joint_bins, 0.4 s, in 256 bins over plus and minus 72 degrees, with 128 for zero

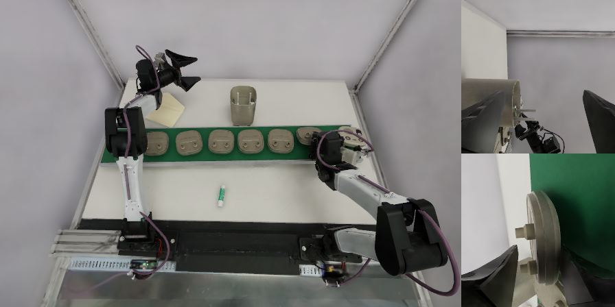R joints 13 74 31 8 27 96, 371 -273 112, 81 -29 -51, -53 -3 -85, 43. L joints 4 138 103 37 50 -94, 616 197 211, 69 -73 -2, 3 0 100, 88. Camera -124 11 844, 50 3 -87, 5 -100 -1

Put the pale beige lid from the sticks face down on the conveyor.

129 124 120 132 129 129 129 128 128 128 128 128 128 255
